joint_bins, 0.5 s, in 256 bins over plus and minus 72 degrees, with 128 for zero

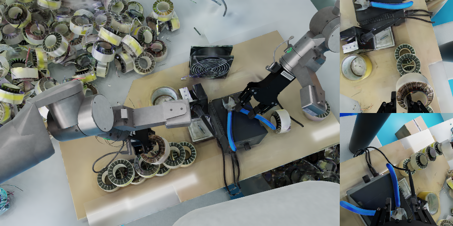R joints 81 76 -97 -96 22 -56 66, 311 -222 147, -21 67 -72, 48 71 52, 36. L joints -109 42 114 -120 -58 42 -36, 313 26 162, -1 -39 -92, -98 21 -7, 17. Camera 107 50 832, 35 -12 -93, -33 -95 0

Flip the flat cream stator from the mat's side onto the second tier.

163 122 94 125 107 127 151 132 119 89 131 144 128 148 113 0
